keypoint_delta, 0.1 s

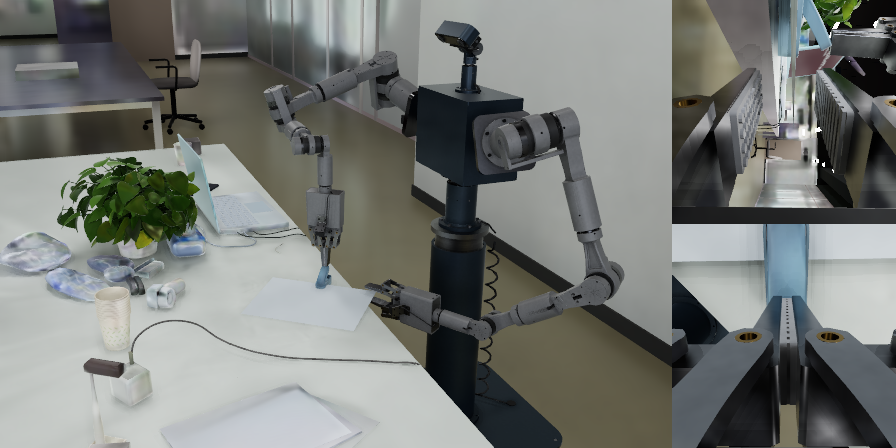R -28 767 1818, 0 100 1, -95 0 32, 0. L 94 830 1742, -79 -1 62, -2 -100 -4, 28. Camera 840, 0 34 94, 100 0 0

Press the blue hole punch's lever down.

R500492498536501486461500512 L499496501501495499501503500
